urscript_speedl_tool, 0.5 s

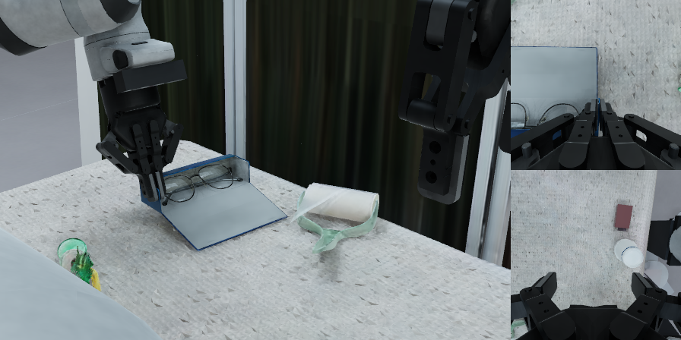R 126 152 371, -2 100 0, -69 -1 -73, 85. L -139 402 899, 22 93 -28, -77 0 -63, 3. Camera 460, 0 39 92, 100 0 0

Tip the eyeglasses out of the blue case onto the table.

speedl(in_tool([0.000, 0.000, 0.000, 0.00, 0.00, 0.00]), a=5) # right
rq_move(0) # right
speedl(in_tool([0.045, 0.001, -0.120, 0.00, 0.00, 0.00]), a=5) # left
rq_move(254) # left
